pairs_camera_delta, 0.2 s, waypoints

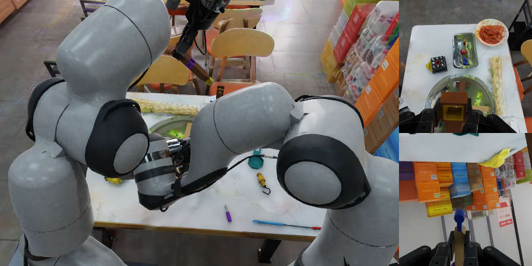R 97 22 832, 90 -19 40, -37 -81 44, 16. L -63 -245 779, -49 48 72, 16 -77 62, 37. Camera 952, 0 -63 -78

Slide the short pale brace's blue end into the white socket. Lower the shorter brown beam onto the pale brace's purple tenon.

R: position x=-15 y=-7 z=+15 rotation rx=-5.2 ry=+2.0 rz=-13.3 grip=-16 | L: rotation rx=+0.0 ry=-0.1 rz=-0.1 grip=-37
